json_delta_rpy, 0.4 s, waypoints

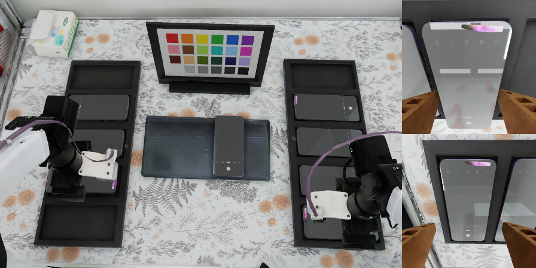R 171 -295 66, -1 0 -100, 100 -2 -1, 88. L 261 298 48, 1 1 -100, -100 -1 -1, 75. Camera -6 -3 863, 42 3 -91, 2 -100 -2

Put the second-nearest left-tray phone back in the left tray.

{"right": {"position": {"x": 0.0, "y": 0.0, "z": 0.1}, "rotation": {"roll": 0.0, "pitch": -0.1, "yaw": 0.1}}, "left": {"position": {"x": 2.5, "y": -0.8, "z": -3.6}, "rotation": {"roll": -1.0, "pitch": -2.3, "yaw": -0.5}, "grip": 0.64}}
